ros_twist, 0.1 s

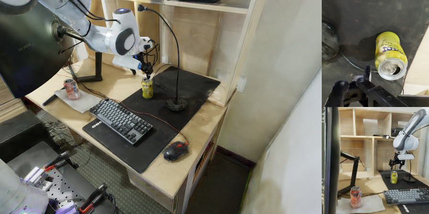R 689 88 158, 26 3 -97, -13 99 0, 89. Camera 99 -469 627, 61 45 -65, 59 -81 -1

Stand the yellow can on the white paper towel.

twist: {linear: {x: 0.000, y: 0.000, z: -0.003}, angular: {x: 0.00, y: 0.00, z: 0.00}}
gripper: {position: 0.089}
